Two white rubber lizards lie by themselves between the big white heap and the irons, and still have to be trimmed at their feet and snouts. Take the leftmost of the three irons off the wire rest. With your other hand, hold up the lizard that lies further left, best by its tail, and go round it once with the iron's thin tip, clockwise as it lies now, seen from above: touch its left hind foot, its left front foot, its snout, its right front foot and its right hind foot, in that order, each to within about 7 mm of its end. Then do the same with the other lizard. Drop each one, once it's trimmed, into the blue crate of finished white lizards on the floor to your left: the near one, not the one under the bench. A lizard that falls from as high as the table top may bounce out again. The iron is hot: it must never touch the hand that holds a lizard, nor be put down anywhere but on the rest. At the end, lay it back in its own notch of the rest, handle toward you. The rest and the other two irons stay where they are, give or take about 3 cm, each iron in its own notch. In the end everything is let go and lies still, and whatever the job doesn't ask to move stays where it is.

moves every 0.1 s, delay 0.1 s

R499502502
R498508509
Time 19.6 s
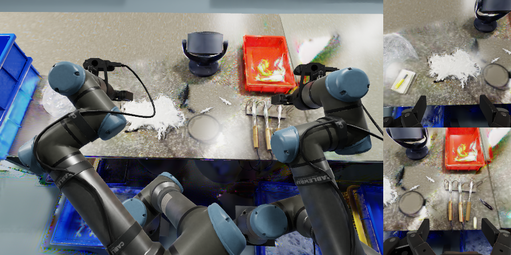C562 R584668359500588547600501498087 L430667363502588547600499497088

R496518519
R494529528
R493539534
R492548537
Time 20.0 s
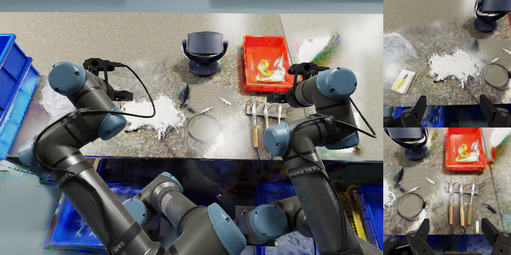C562 R582675366500588547600501498087 L430667363502588547600499497088

R492557538501500500500
R493564537
R495570534
R498573529500501499500
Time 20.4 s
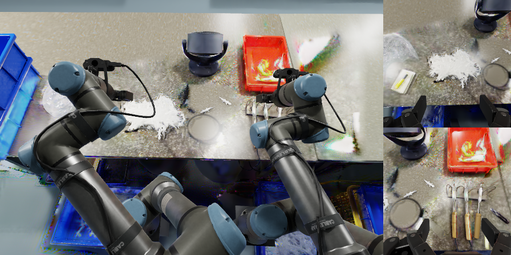C562 R580695380500588548600501498087 L430667363502588547600499497088

R499576522
R502575514
R503573507501500500500
R505569500
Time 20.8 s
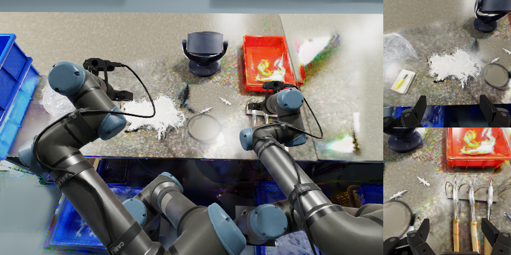C562 R579722388501588548600501497087 L430667363502588547600499497088

R506563495
R507556490501501499500
R507548487
R507540486
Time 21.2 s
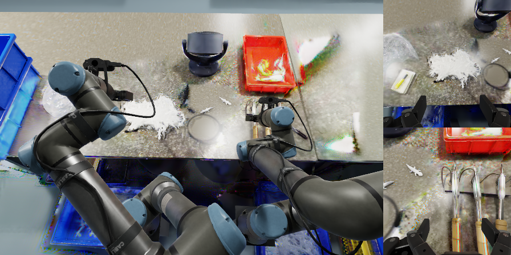C562 R581744386501587550600500497087 L430667363502588547600499497088

R505531488
R505522490
R503513493
R502506497
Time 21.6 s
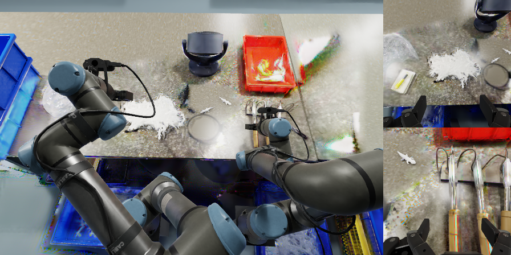C562 R583755381502587550600500496087 L430667363502588547600499497088

R500502499
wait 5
L500501502500499499500
L500501504499497498500
L501502508499496497500
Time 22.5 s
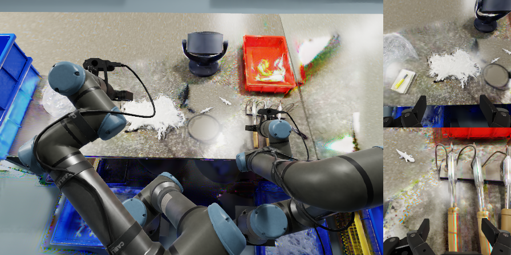C562 R583756381502587550600500496087 L430667363502588547600498498088

L501502510498495496500
L501503513498494495500
L501504515498492494500
L502506517498490493500
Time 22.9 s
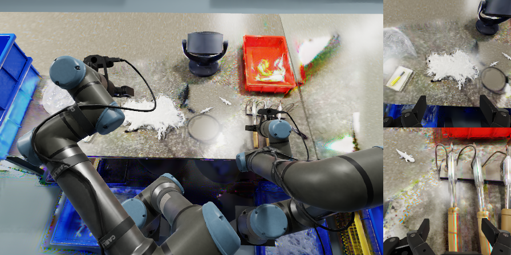C562 R583756381502587550600500496087 L431668367504589545600493505088

L503507519497489493500
L504508522496489492500
L506509524496488492500
L507511526496487491500
